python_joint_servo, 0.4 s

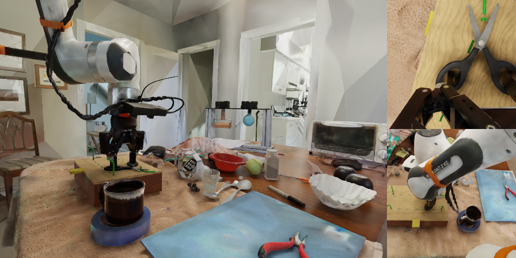R joints -46 12 63 -148 -25 149 -68, 405 153 73, -1 -3 -100, -96 -29 2, 61. Camera 166 -401 233, 68 73 -9, 74 -68 3
arm.servo_j([-0.799, 0.202, 1.106, -2.578, -0.433, 2.600, -1.183])
arm.gripper.move(0.061)

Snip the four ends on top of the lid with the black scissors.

arm.servo_j([-0.828, 0.169, 1.213, -2.579, -0.334, 2.588, -1.181])
